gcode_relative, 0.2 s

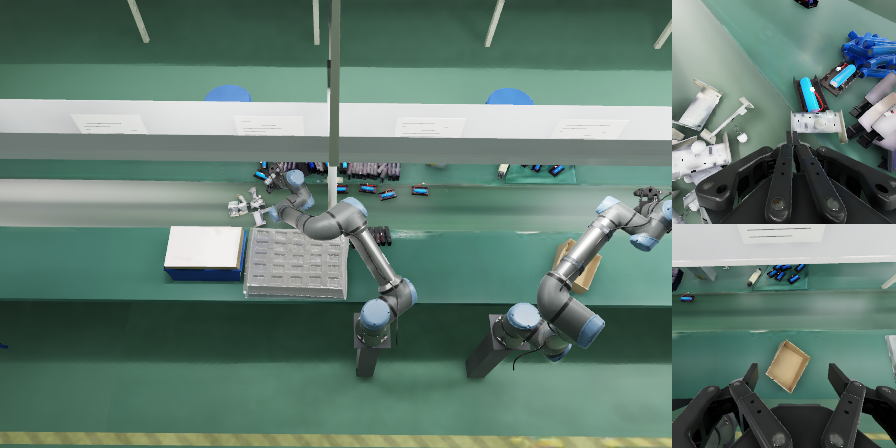R 307 -655 510, 46 1 -89, 0 -100 -1, 87. L 761 815 10, 37 51 -78, 81 -58 0, 2. Camera -759 472 2286, 50 0 -87, 1 -100 1

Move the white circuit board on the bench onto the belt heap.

T1 G91 G1 X0.0 Y0.0 Z0.0 A0.0 B0.0 C0.0 S87.4
T2 G91 G1 X-1.6 Y-0.7 Z0.3 A0.0 B0.0 C0.0 S0.4
